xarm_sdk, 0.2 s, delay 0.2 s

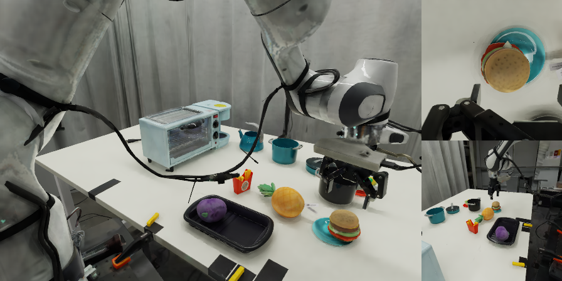R 640 -175 110, 0 0 -100, 0 100 0, 88. Camera 40 -375 494, 58 73 -37, 78 -63 -2
arm.set_servo_cartesian([639.9, -175.2, 109.6, 179.9, -0.2, -179.8])
arm.set_gripper_position(850)

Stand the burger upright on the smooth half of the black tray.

arm.set_servo_cartesian([639.3, -180.3, 109.7, 180.2, -0.2, -179.8])
